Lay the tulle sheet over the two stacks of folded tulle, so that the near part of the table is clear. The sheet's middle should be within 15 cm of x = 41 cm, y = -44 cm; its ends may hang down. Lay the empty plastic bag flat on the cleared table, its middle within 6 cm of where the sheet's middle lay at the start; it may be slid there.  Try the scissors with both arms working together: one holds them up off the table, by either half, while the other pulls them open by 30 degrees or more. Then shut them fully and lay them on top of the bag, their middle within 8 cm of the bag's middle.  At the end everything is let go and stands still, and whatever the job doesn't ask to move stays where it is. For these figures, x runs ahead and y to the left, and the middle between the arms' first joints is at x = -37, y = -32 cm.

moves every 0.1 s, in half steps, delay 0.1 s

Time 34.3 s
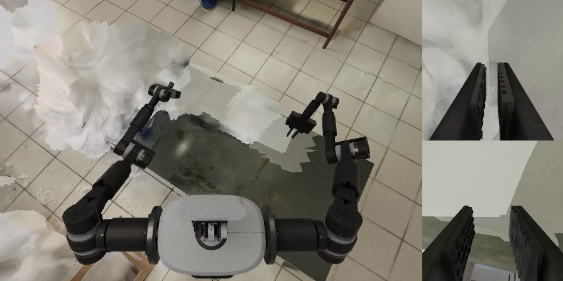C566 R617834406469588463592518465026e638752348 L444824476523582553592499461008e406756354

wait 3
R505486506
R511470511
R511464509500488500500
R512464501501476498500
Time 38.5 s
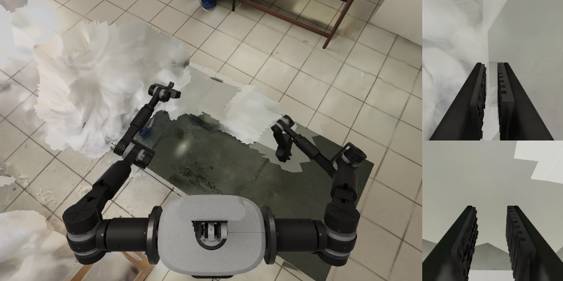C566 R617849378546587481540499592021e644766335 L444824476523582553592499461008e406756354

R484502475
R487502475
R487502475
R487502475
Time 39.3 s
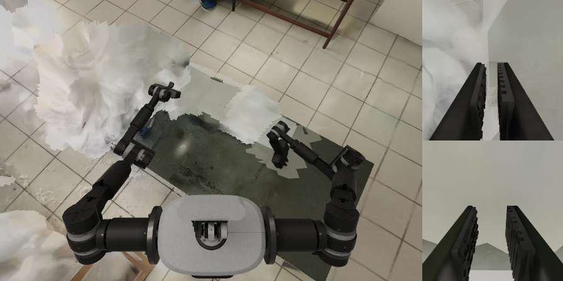C566 R610849368546587481540499592021e645769332 L444824476523582553592499461008e406756354

R486502476
R485502473
R485502473
R486502476
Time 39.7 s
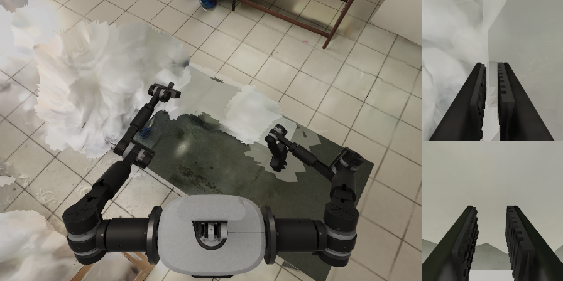C566 R608849363546587481540499592021e645770331 L444824476523582553592499461008e406756354

R486502476
R487502477
R486500476
R484502475
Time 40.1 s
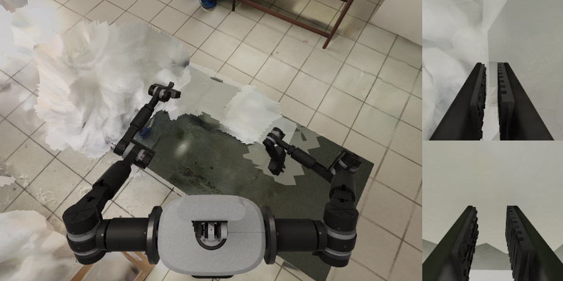C566 R605849359546587481540499592020e645772329 L444824476523582553592499461008e406756354

R484502475
R486500476
R486502476e495518486
R484502475e494518485
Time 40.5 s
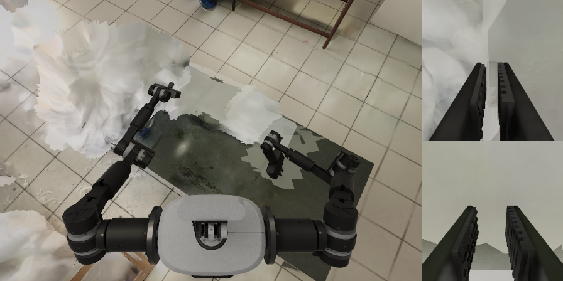C566 R602849354546587481540499592020e644774328 L444824476523582553592499461008e406756354

R484502472
R487502477
R487502477
R486502476
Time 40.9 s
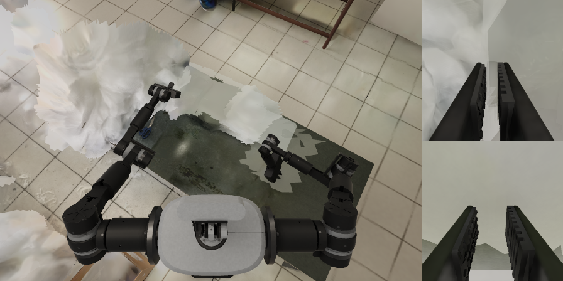C566 R599849349546587481540499592020e643776326 L444824476523582553592499461008e406756354

R484502475
R484502475
R484502475
R484502475
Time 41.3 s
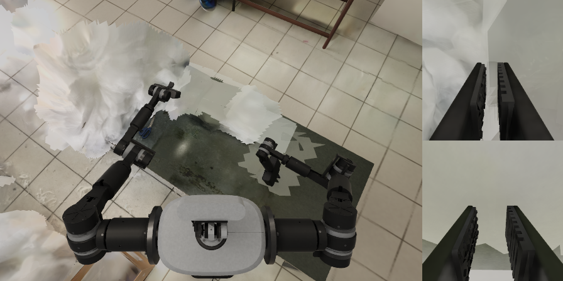C566 R596849344546587481540499592020e642778325 L444824476523582553592499461008e406756354

R484502475
R486502476
R486500476
R484500475
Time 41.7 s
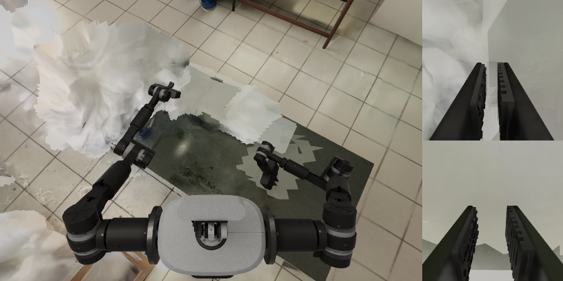C566 R593849339546587481540499592020e640780323 L444824476523582553592499461008e406756354

R484502475
R484502475
R484502475
R484502475
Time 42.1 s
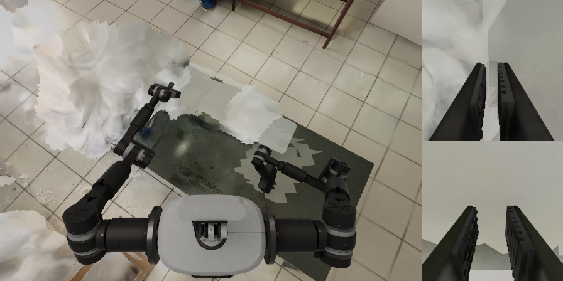C566 R590849334546587481540499592020e638782322 L444824476523582553592499461008e406756354

R484500475
R486500476
R487502477
R486502476
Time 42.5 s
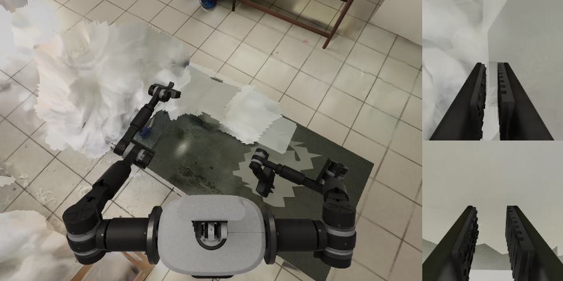C566 R587849329546587481540499592020e636784320 L444824476523582553592499461008e406756354

R484500475
R484500475
R484502475
R484502475
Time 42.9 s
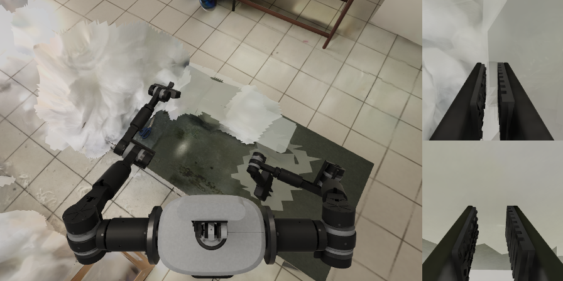C566 R584849324546587481540499592020e634786319 L444824476523582553592499461008e406756354

R484500475e490502503
R486500476e492500504
R485500481
R480500480
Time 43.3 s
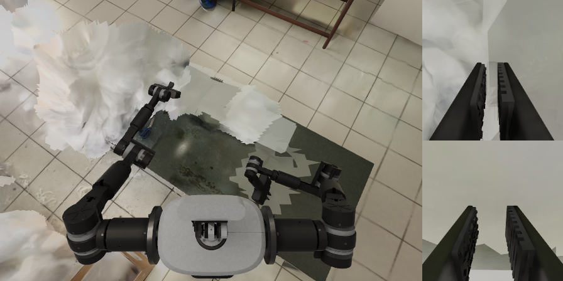C566 R581849319546587481540499592020e632787319 L444824476523582553592499461008e406756354

R477500480
R477502480
R479502478
R479502478
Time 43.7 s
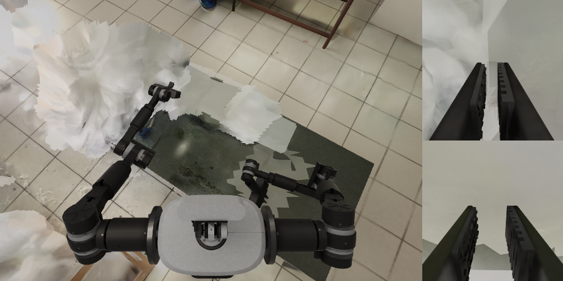C566 R576849315546587481540499592020e628789318 L444824476523582553592499461008e406756354

R480500480e486502505
R477500484500498503500e484500508
R475500493
R473500492
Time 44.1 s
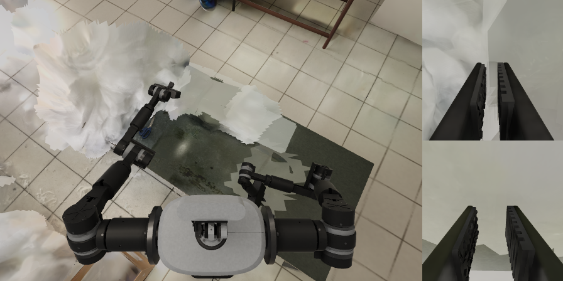C566 R572849311545587481540499592020e625790318 L444824476523582553592499461008e406756354

R472500491
R470500490
R470500490
R479500491500500503500
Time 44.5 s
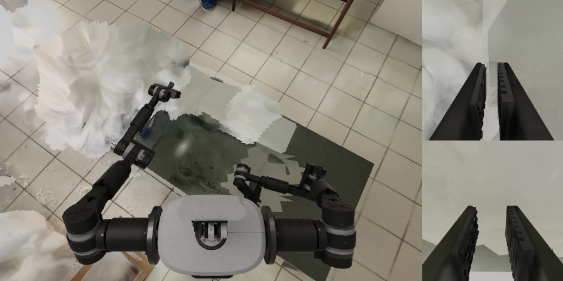C566 R566849309545587481539499592020e619792317 L444824476523582553592499461008e406756354

R477502497
R473502502
R470500502
R470500502500500503500
